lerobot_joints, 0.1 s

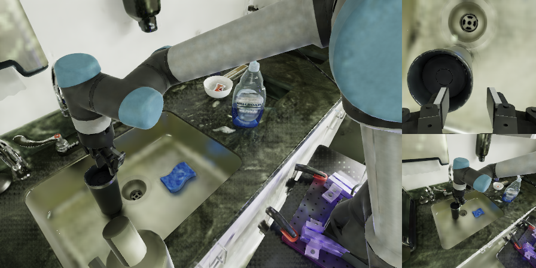R joints -159 -63 91 -124 -89 96, 575 363 77, 9 5 -99, -96 -25 -10, 37. Camera 116 489 576, 49 -53 -69, -74 -67 -1
{"j1.pos": -159.4, "j2.pos": -62.7, "j3.pos": 90.5, "j4.pos": -123.6, "j5.pos": -89.4, "j6.pos": 96.1, "grip.pos": 44}

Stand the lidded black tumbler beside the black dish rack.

{"j1.pos": -159.1, "j2.pos": -61.1, "j3.pos": 91.4, "j4.pos": -125.9, "j5.pos": -89.3, "j6.pos": 98.9, "grip.pos": 44}
